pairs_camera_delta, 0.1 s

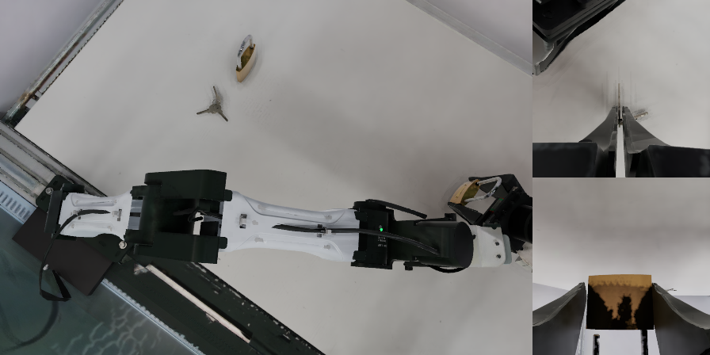R 368 38 699, -32 -14 94, -67 73 -12, 56. L 294 118 680, 78 12 62, 0 98 -20, 1. Camera 749, 1 -18 -98

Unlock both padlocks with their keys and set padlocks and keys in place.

R: position x=+0 y=+11 z=+24 rotation rx=-2.9 ry=-1.0 rz=+1.2 grip=-41 | L: position x=+15 y=-4 z=+3 rotation rx=+0.8 ry=+2.0 rz=-3.8 grip=-1
